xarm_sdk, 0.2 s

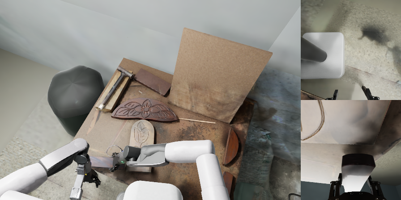R 302 226 59, 1 50 -86, -100 1 0, 58. L 176 316 112, -37 1 -93, 1 100 0, 70. Camera 27 33 1292, 48 0 -88, 5 -100 2
right.set_servo_cartesian([302.5, 225.8, 58.8, -179.8, 30.3, -90.6])
right.set_gripper_position(699)
left.set_servo_cartesian([175.8, 315.5, 111.9, 179.9, -21.6, 179.3])
left.set_gripper_position(850)

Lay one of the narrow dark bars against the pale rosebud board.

right.set_servo_cartesian([300.3, 225.9, 39.6, -180.1, 30.2, -90.6])
right.set_gripper_position(524)
left.set_servo_cartesian([175.9, 315.7, 111.9, 179.9, -21.6, 179.3])
